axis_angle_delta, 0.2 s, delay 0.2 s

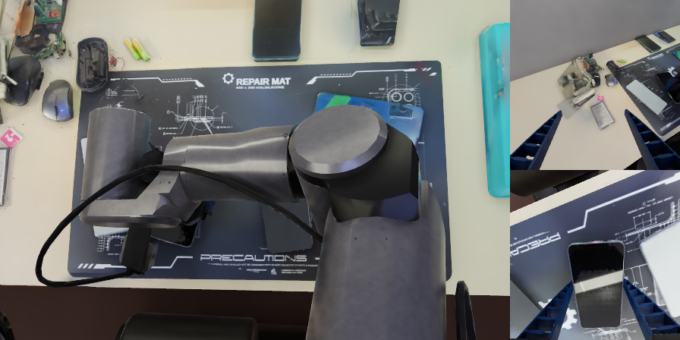R 259 21 22, -1 -1 -100, 24 97 -1, 74. L 245 408 251, 76 -31 -57, -39 -92 -2, 89. Camera 157 -198 852, 18 12 -98, 4 -99 -12

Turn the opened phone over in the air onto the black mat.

right position: 0.4 -0.1 5.2; rotation: 1.00 -0.01 -0.01 13.6; gripper: 3.2
left position: 0.8 -7.4 -1.7; rotation: 0.14 -0.71 -0.69 23.8; gripper: 8.9
